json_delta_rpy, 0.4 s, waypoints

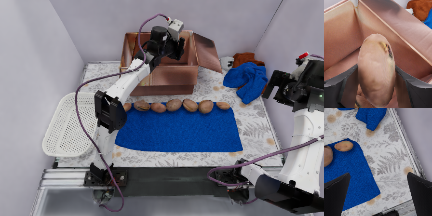R 246 -411 308, 69 -28 -67, -39 -92 -1, 84. L 545 -46 291, 74 -61 -28, -63 -77 1, 48. Camera -126 23 852, 51 2 -86, 0 -100 -2

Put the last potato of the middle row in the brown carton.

{"right": {"position": {"x": 0.1, "y": 0.1, "z": 0.0}, "rotation": {"roll": 0.1, "pitch": -0.1, "yaw": 0.0}}, "left": {"position": {"x": 9.7, "y": 6.8, "z": -10.5}, "rotation": {"roll": -0.4, "pitch": 0.3, "yaw": 0.7}, "grip": 0.75}}
